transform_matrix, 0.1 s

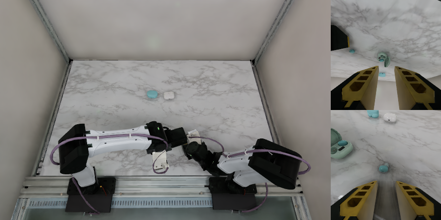R 201 -128 14, 73 27 -63, 38 -92 4, 38. L 152 26 112, 33 6 -94, -20 98 -1, 31. Camera -164 1 956, 50 -1 -86, -1 -100 1
right matrix: 0.567 0.382 0.730 0.201 0.269 -0.923 0.274 -0.128 0.778 0.040 -0.626 0.014; gripper: 0.038
left matrix: -0.921 -0.204 0.332 0.152 -0.195 0.979 0.060 0.026 -0.338 -0.010 -0.941 0.112; gripper: 0.031

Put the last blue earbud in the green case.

right matrix: 0.547 0.365 0.753 0.209 0.221 -0.931 0.291 -0.119 0.807 0.008 -0.590 0.027; gripper: 0.039
left matrix: -0.921 -0.204 0.332 0.152 -0.196 0.979 0.059 0.026 -0.338 -0.010 -0.941 0.112
